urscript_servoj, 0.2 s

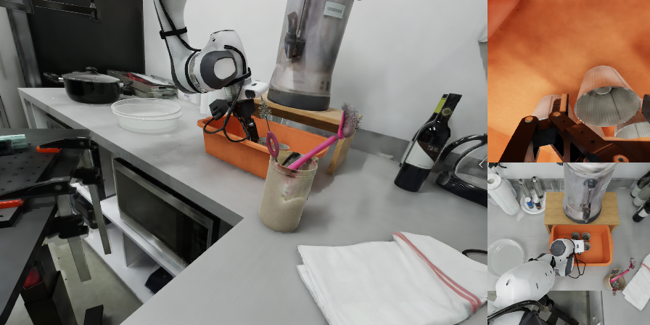R joints 23 45 -15 -114 -9 180 35, 673 91 45, 39 -9 -92, 22 97 0, 75. Camera 318 -512 299, 43 80 -42, 90 -41 14
servoj([0.3958, 0.7877, -0.2636, -1.9898, -0.1547, 3.1467, 0.6170])
rq_move(38)

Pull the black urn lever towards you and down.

servoj([0.3956, 0.7802, -0.2645, -1.9952, -0.1559, 3.1441, 0.6114])
